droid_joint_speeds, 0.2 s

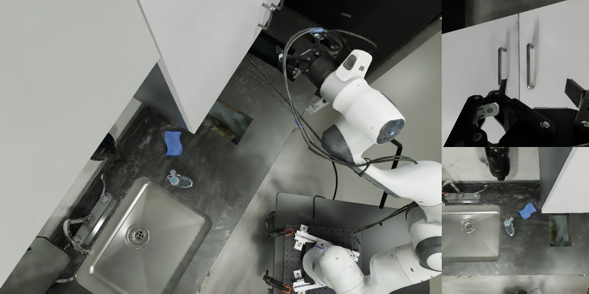R joints 36 -52 -67 -92 -72 139 24, 292 -666 637, 54 -76 -36, 82 57 1, 85. Camera 447 -248 1410, 1 -16 -99, -100 -7 0

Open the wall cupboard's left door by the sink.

[0.43, 0.03, -0.36, 0.33, -0.06, 0.09, -0.05, 0.49]
